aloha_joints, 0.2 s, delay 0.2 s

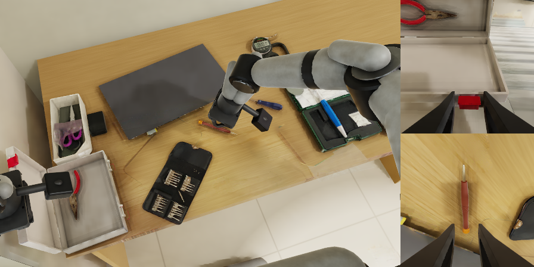R joints -72 16 -101 -62 -105 -34 14, 461 -87 51, 13 19 -97, -81 59 1, 25. L joints -99 84 -112 -117 6 28 -56, 274 353 194, -1 11 -99, -99 -12 -1, 30. Camera 27 74 851, 45 -12 -88, -25 -97 0
[-1.736, 1.460, -1.949, -2.036, 0.112, 0.492, -0.973, 0.33, -1.263, 0.281, -1.765, -1.081, -1.829, -0.586, 0.244, 0.28]

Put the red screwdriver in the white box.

[-1.736, 1.460, -1.949, -2.036, 0.112, 0.492, -0.973, 0.27, -1.202, 0.244, -1.761, -0.994, -1.879, -0.556, 0.275, 0.27]
